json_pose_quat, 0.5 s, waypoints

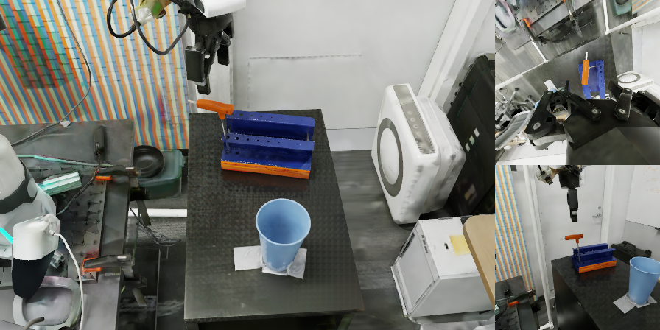R 413 119 231, 3 -7 -100, 39 92 -5, 88. Camera 437 -536 804, 4 62 -78, 100 -5 1
{"arm": {"position": [0.413, 0.119, 0.231], "rotation": [0.021, 0.197, 0.980, -0.032], "gripper": 0.088}}

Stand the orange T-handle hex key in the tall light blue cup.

{"arm": {"position": [0.420, 0.116, 0.228], "rotation": [0.048, 0.249, 0.967, -0.014]}}
